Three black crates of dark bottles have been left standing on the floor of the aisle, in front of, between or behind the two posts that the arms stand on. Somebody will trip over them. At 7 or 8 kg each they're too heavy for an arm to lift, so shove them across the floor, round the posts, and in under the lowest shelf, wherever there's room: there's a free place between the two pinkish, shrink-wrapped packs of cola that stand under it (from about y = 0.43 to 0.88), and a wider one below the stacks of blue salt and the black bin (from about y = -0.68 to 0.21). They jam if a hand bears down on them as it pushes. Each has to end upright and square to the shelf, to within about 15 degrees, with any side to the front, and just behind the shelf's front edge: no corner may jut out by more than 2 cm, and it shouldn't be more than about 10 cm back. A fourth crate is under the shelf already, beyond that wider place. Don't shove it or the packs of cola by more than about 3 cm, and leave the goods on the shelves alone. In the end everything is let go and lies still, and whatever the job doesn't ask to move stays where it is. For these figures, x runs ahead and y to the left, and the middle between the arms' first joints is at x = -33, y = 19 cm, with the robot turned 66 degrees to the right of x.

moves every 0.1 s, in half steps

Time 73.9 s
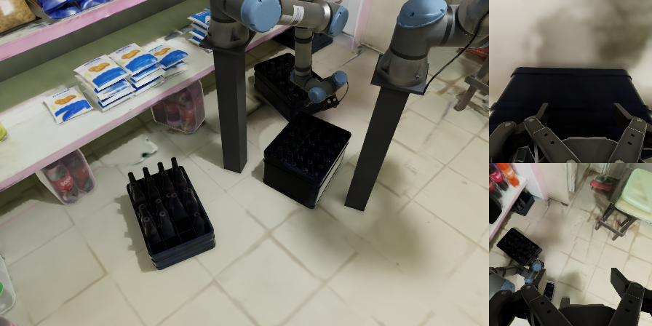C549 R671591593517590540593499463088 L584846656472586543415499447088

L507508481
L503504494
L508510503
L513518506
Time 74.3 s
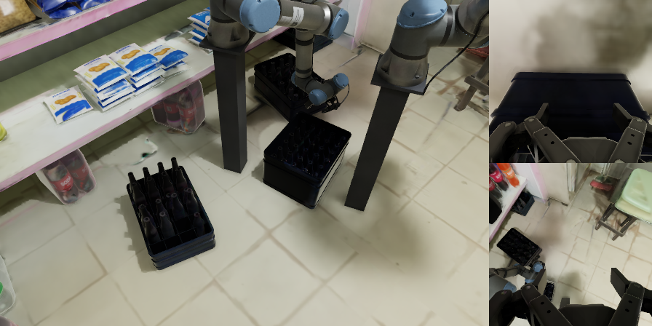C549 R671591593517590540593499463088 L585847655472586543415499447088

L517526507502500498500
L512520504
L503508509
L496496512
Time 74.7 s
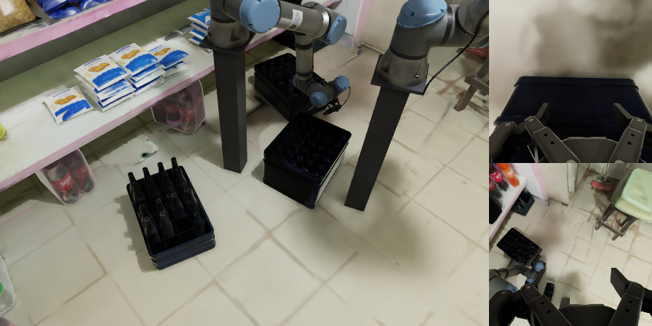C549 R671591593517590540593499463088 L586850656473585544415500447088

L493492517500498500500
L497488520
L497488522
L497488520
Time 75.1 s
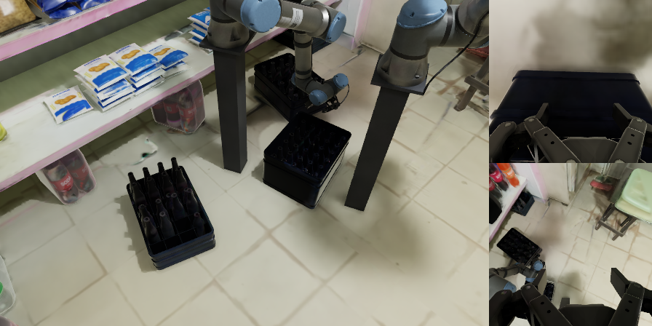C549 R671591593517590540593499463088 L585849659472585544416500446088

L497488520500498500500
L497488522
L497488522
L494486525
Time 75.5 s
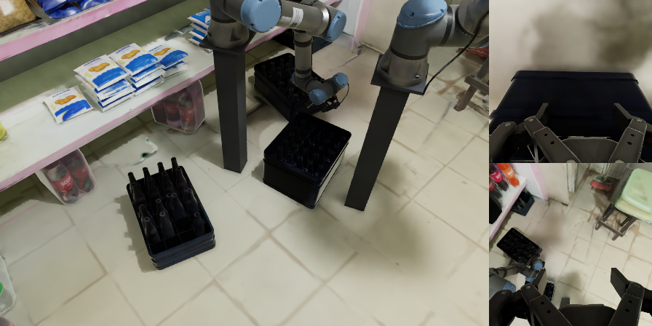C549 R671591593517590540593499463088 L585849658472586543416499446088

L500500500500500500500
L500500500
L509508483
L505504491
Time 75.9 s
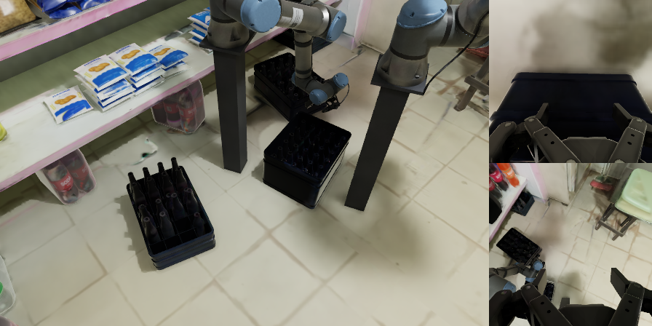C549 R671591593517590540593499463088 L585849657472586543416499446088

L500500500
L496494514504500499500
L495490519
L495488519
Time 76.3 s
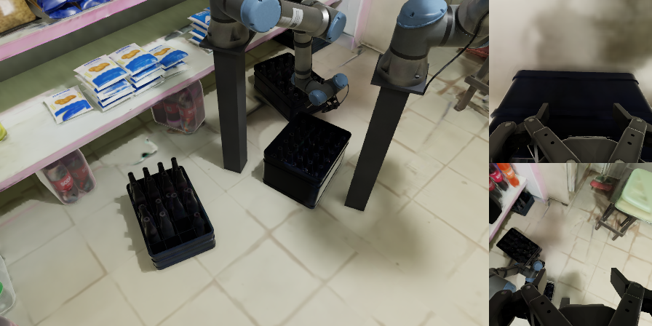C549 R671591593517590540593499463088 L584849659472585544416500446088

L491490517500498500500
L497488520
L496486524
L493484529
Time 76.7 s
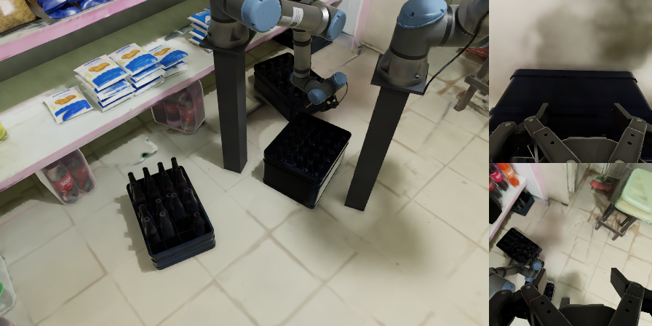C549 R671591593517590540593499463088 L584848659472586543416500446088

L493484529
L491484533502496500500
L500500500500500500500
L500500500
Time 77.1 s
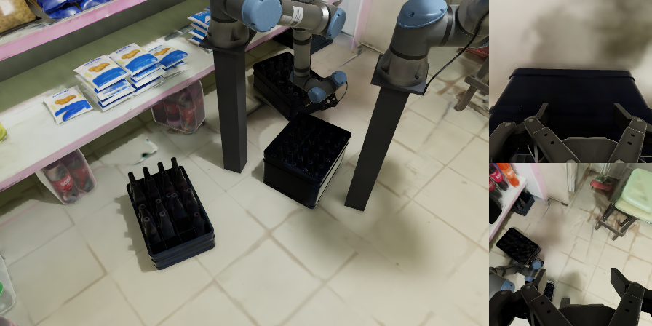C549 R671591593517590540593499463088 L583848660471586543416499446088

L512510476
L508508485
L503504494
hold
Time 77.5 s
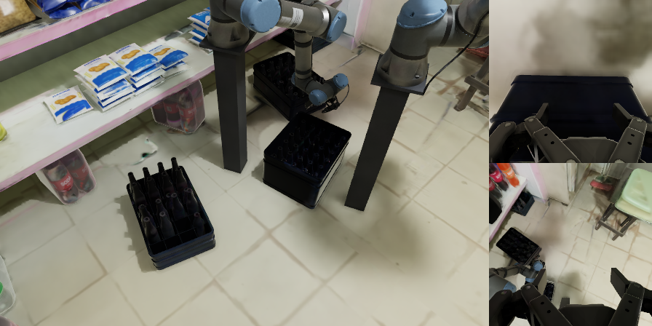C549 R671591593517590540593499463088 L584849657472585543416499446088

L497496506
L494494511502498500500
L493490517
L497488520
L497488520
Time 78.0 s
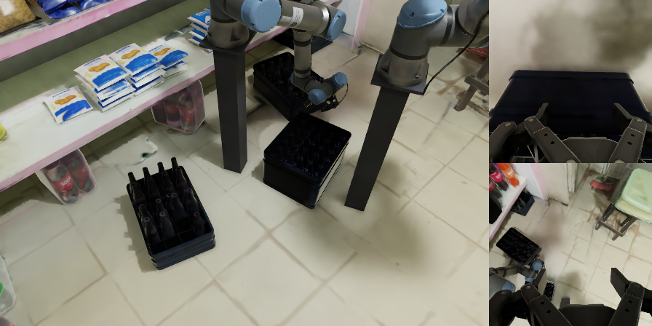C549 R671591593517590540593499463088 L583848660471585544416499445088

L495488519500498498500
L495488519
L495488519
L495488521
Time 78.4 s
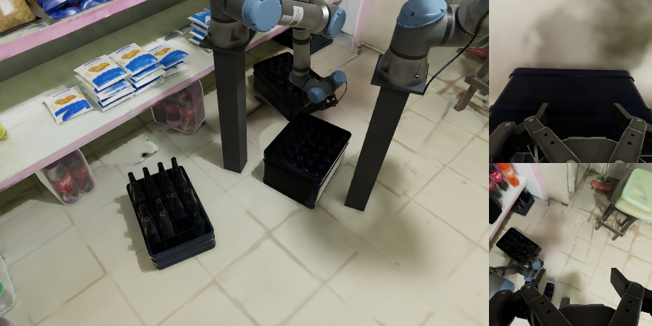C549 R671591593517590540593499463088 L582847660472586543416499445088

L494486525504496501500
L491484529
L500500500500500500500
L500500500
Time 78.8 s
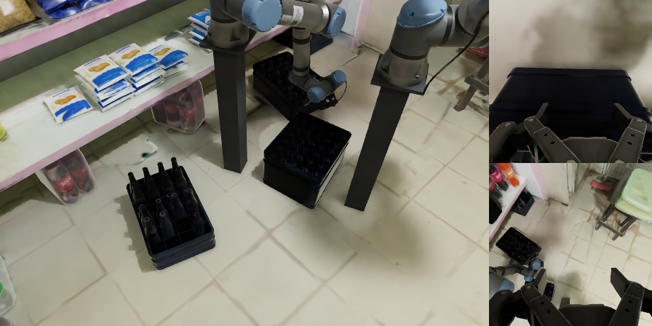C549 R671591593517590540593499463088 L582847660471586543417499445088

L510508485
L505504493
L503504492
L508506503
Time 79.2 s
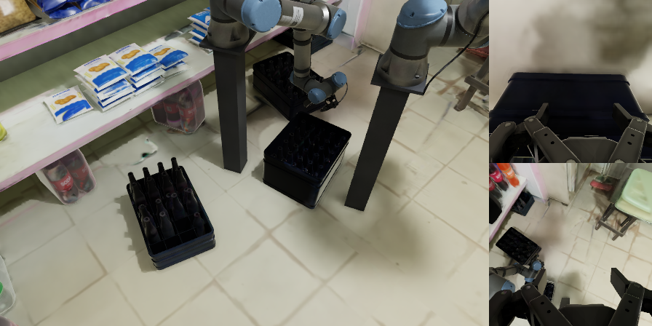C549 R671591593517590540593499463088 L583848659471586543416499445088

L521512511504500501500
L524518512
L517514509
L505504509
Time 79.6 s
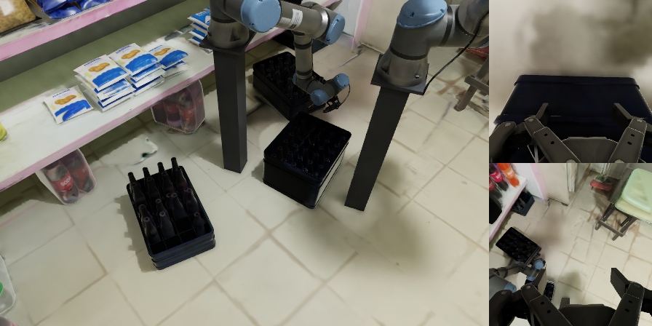C549 R671591593517590540593499463088 L586850661471585544416500445088

L496496512
L491492517500498500500
L495488519
L497488520
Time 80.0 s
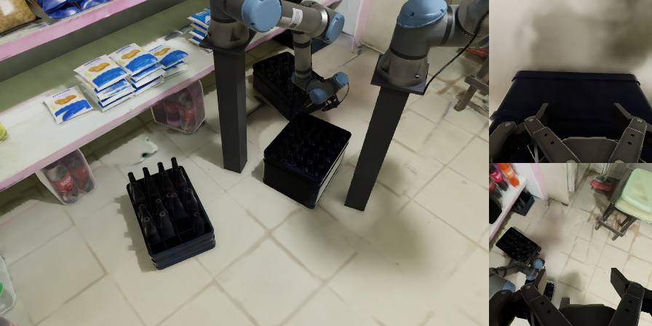C549 R671591593517590540593499463088 L585850662470585544417500444088

L497488520500498500500
L497488520
L494486525
L494486525
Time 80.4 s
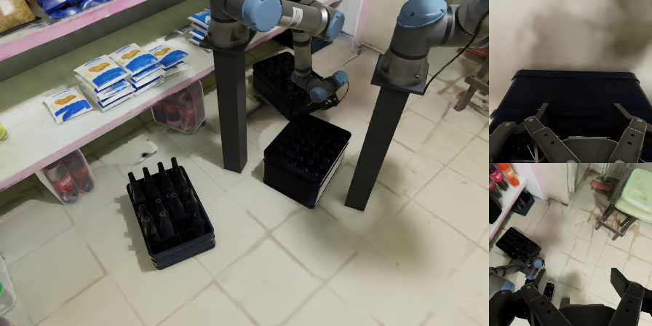C549 R671591593517590540593499463088 L584849662470585543417499444088

L500500500500500500500
L500500500
hold
L505500493
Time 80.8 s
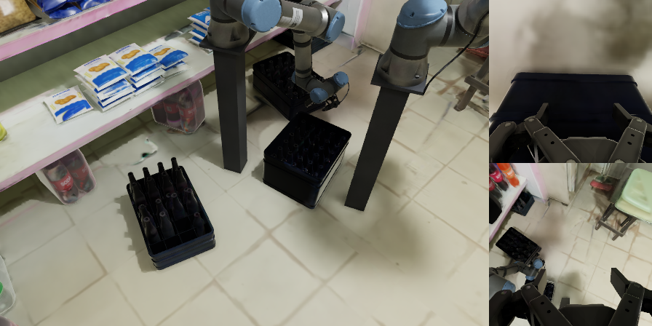C549 R671591593517590540593499463088 L585849661470585543417499444088

hold
L497496506
L494494511504500501500
L493490517
L497488522
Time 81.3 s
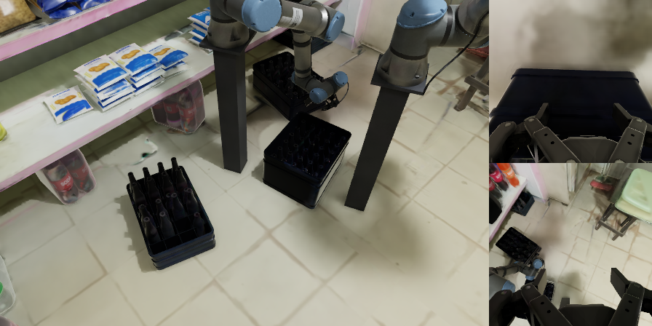C549 R671591593517590540593499463088 L584849663470585544417499444088

L493492517
L490488523
L487486528502496500500
L500500500500500500500
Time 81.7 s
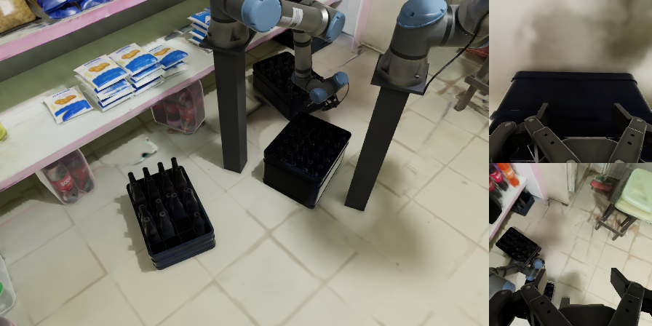C549 R671591593517590540593499463088 L584849661470585543416499445088

L500500500
L501498508
L507500495
hold
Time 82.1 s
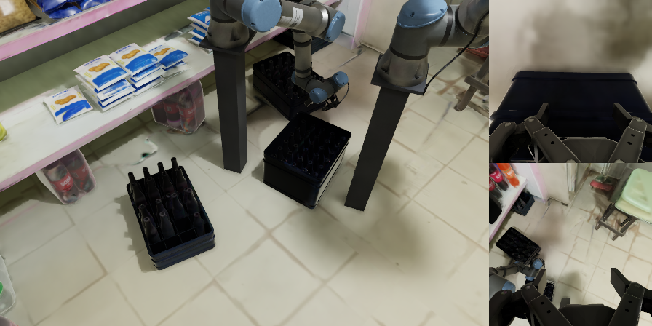C549 R671591593517590540593499463088 L584849662470585543416499445088

hold
L497496506
L494494511502498500500
L493492517
L497488522
L495488521
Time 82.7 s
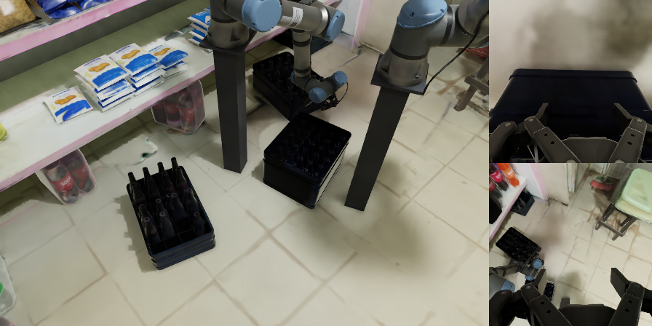C549 R671591593517590540593499463088 L583848662470585543417499445088

L494484527502498498500
L491484531
L488482537504496499500
L500500500500500500500
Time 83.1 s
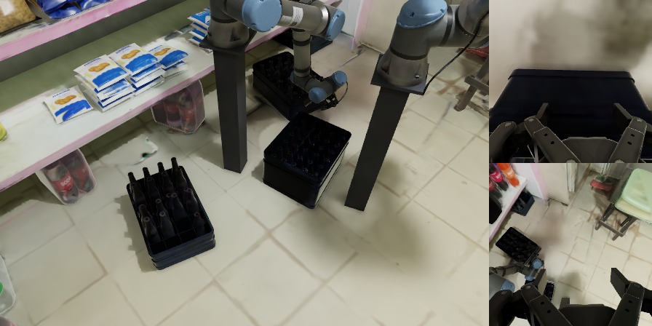C549 R671591593517590540593499463088 L582848663470585543417499444088

L500500500
L511506481
L506502489
L503504494
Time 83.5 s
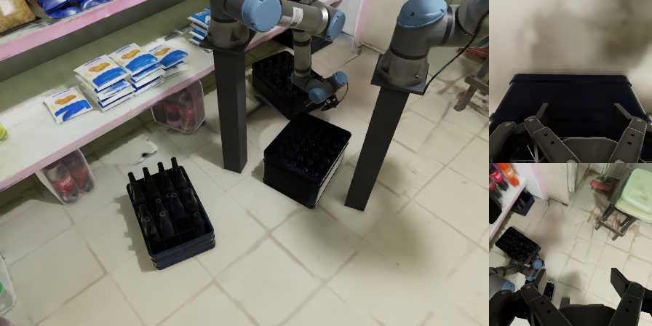C549 R671591593517590540593499463088 L583849661470585543417499445088

L497498506502500500500
L496494514504498499500
L493490517
L492492515
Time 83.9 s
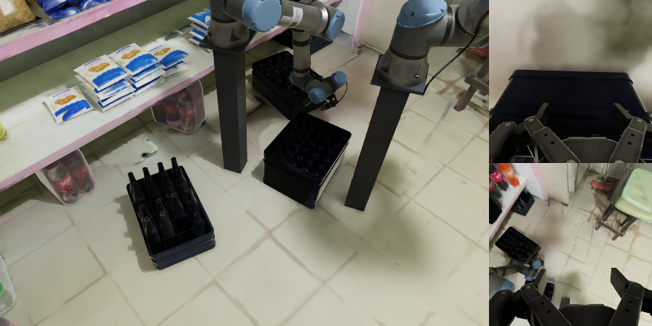C549 R671591593517590540593499463088 L582848663470584544417500444088

L493490517
L497488520500498498500
L497488520
L494486523
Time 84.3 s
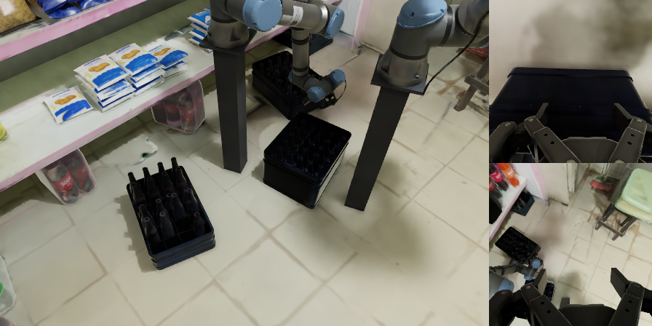C549 R671591593517590540593499463088 L581847664470585543417500444088

L494486523
L494484527
L493486533502496500500
L500500500500500500500
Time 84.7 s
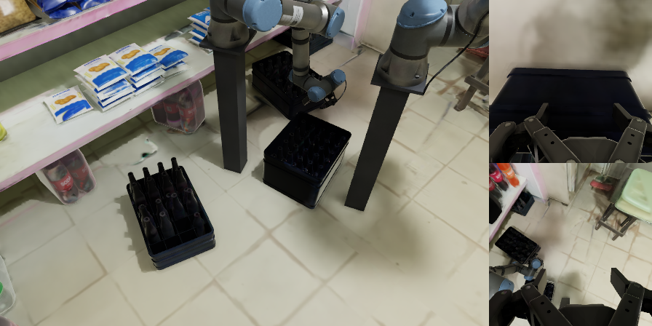C549 R671591593517590540593499463088 L581847664470585543418499443088

L500500500
L511506479
L506504487
L512510498
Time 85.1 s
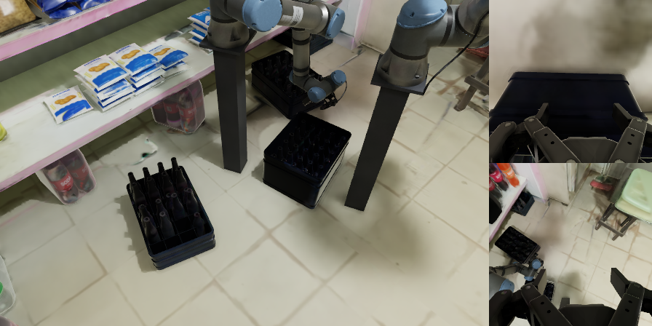C549 R671591593517590540593499463088 L582848663470585543417500444088

L517516509502498500500
L524520512
L515514508
L505502509
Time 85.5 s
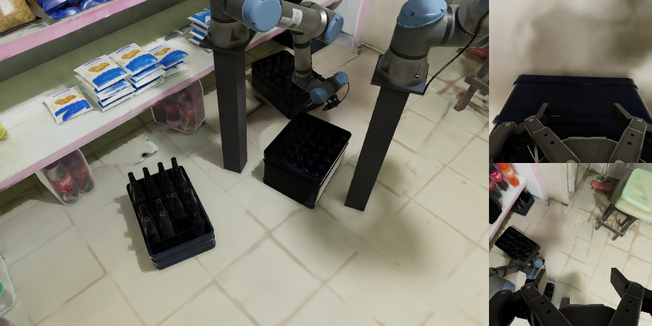C549 R671591593517590540593499463088 L585850664470585544418500443088

L494496511
L494492515
L495488519
L495488519
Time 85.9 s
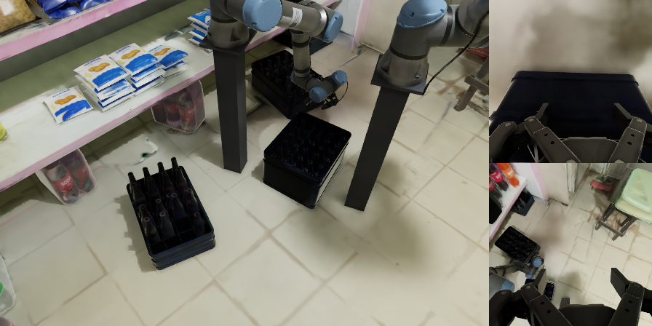C549 R671591593517590540593499463088 L583849666469585544418500443088

L495488519500498500500
L497490520
L495488521
L494488523
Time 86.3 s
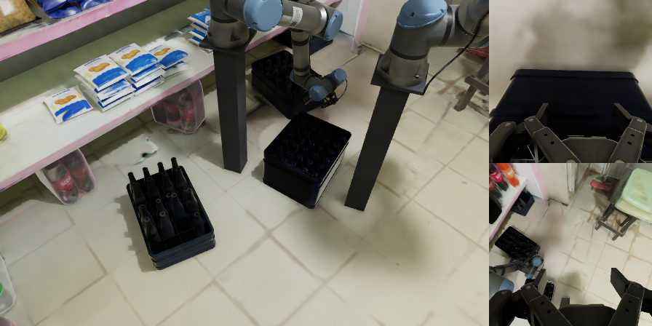C549 R671591593517590540593499463088 L583849667469585543418499443088

L492486527
L500500500500500500500
L500500500
L502504474
